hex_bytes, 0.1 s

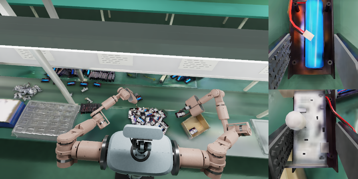R 440 1157 503, -53 84 -15, -23 3 97, 42. L 47 1287 714, 44 87 22, 44 1 -90, 42. Camera 1286, 2 84 54, 100 -2 0

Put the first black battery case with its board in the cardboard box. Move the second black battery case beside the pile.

77A6F87C38457D7754FFF7F97F67FC800800800FFF
